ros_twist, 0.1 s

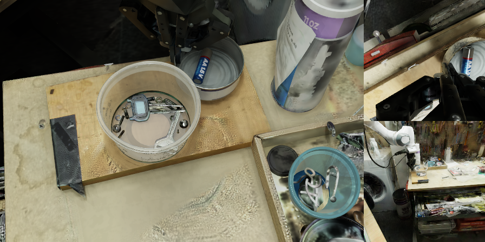R 588 74 61, 1 1 -100, 90 43 1, 4. Camera 828 -185 562, -30 34 -89, 74 67 0

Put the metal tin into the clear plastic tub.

twist: {linear: {x: 0.000, y: -0.006, z: 0.209}, angular: {x: 0.00, y: 0.00, z: 0.00}}
gripper: {position: 0.000}
